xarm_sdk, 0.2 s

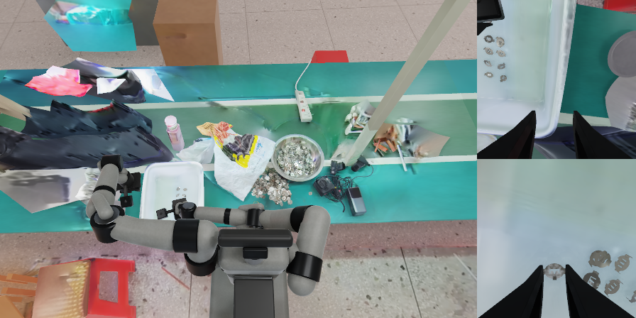R 257 337 33, 4 30 -95, 95 30 13, 20. L 302 490 240, 0 0 -100, -17 99 0, 32. Camera -159 29 1352, 48 2 -88, 0 -100 -2
right.set_servo_cartesian([257.2, 337.4, 32.7, 172.2, -15.9, 109.7])
right.set_gripper_position(186)
left.set_servo_cartesian([302.2, 489.9, 240.2, -179.9, 0.1, -170.3])
left.set_gripper_position(306)

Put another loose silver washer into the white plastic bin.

right.set_servo_cartesian([257.9, 330.2, 52.2, 172.0, -15.8, 110.2])
right.set_gripper_position(313)
left.set_servo_cartesian([302.0, 489.7, 240.2, -179.9, 0.0, -170.3])
left.set_gripper_position(320)
